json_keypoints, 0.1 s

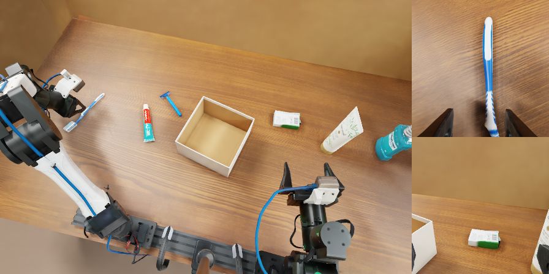R 242 -207 195, 98 20 -2, 20 -98 5, 97. L 339 539 46, 45 -15 -88, -36 -93 -2, 42. Camera -19 -14 832, 40 11 -91, 25 -97 0
{"right": {"points": [124.6, -230.6, 197.4, 230.7, -149.8, 192.3, 253.7, -264.4, 198.0]}, "left": {"points": [284.9, 557.3, 151.1, 327.9, 510.0, 44.9, 350.0, 568.0, 46.2]}}

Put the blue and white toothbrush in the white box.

{"right": {"points": [124.6, -230.6, 197.4, 230.7, -149.8, 192.3, 253.7, -264.3, 198.0]}, "left": {"points": [289.0, 547.6, 132.9, 329.4, 498.1, 26.7, 351.0, 556.1, 25.9]}}
